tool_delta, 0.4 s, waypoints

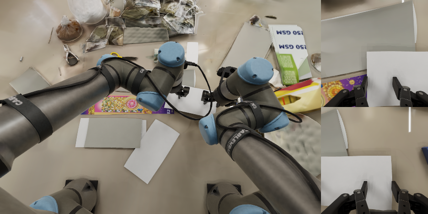R 215 664 193, -7 100 2, 97 7 -24, 55. L 41 666 236, 8 100 -2, 97 -8 -23, 56. Camera 709, -3 97 26, 100 3 0

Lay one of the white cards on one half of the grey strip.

R564426505500499485499 L543434492499502486499
